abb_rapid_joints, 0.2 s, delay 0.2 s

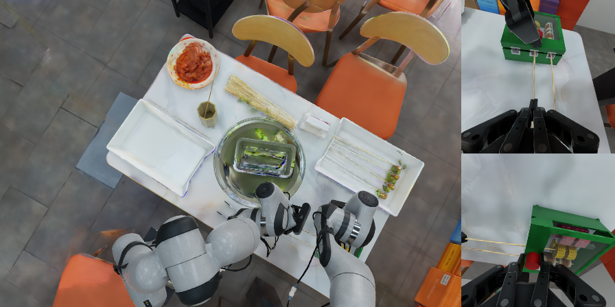R joints 17 19 -14 -125 -3 114 -13, 415 -282 80, -48 -15 -86, 31 -95 0, 33. L joints -32 24 -7 -128 -73 150 110, 397 -136 49, -12 -59 -80, -98 -6 19, 3. Camera 352 144 1475, 12 8 -99, 52 -85 0
T_ROB_R: MoveAbsJ [17.3,19.3,-14.0,-125.0,-2.8,113.6,-13.4], vmax, fine, tool0;
T_ROB_R: g_MoveTo 33.2;
T_ROB_L: MoveAbsJ [-32.0,24.1,-7.4,-128.3,-72.6,149.7,109.9], vmax, fine, tool0;
T_ROB_L: g_MoveTo 2.9;

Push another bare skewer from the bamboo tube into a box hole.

T_ROB_R: MoveAbsJ [17.5,19.6,-14.0,-126.2,-3.5,115.3,-13.6], vmax, fine, tool0;
T_ROB_R: g_MoveTo 32.9;
T_ROB_L: MoveAbsJ [-33.9,27.4,-7.7,-124.3,-71.3,150.7,106.1], vmax, fine, tool0;
T_ROB_L: g_MoveTo 0.0;
